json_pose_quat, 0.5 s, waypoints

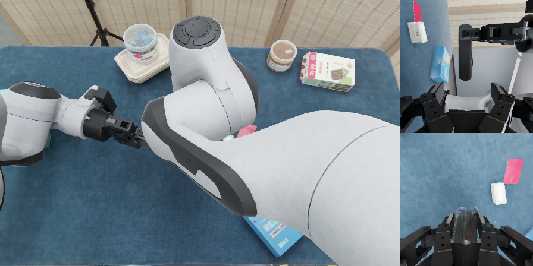R 506 26 178, 1 1 -100, -23 -97 -1, 33. L 445 131 176, -22 -97 -3, -2 -3 100, 69. Camera 227 -2 827, 36 2 -93, 8 -100 1
{"right": {"position": [0.506, 0.026, 0.178], "rotation": [0.005, -0.993, 0.115, -0.004], "gripper": 0.033}, "left": {"position": [0.445, 0.131, 0.176], "rotation": [0.692, 0.713, -0.086, -0.074], "gripper": 0.069}}

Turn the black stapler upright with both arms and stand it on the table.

{"right": {"position": [0.500, 0.034, 0.187], "rotation": [0.000, -0.994, 0.107, -0.001], "gripper": 0.000}, "left": {"position": [0.451, 0.131, 0.179], "rotation": [0.704, 0.702, -0.075, -0.077], "gripper": 0.070}}
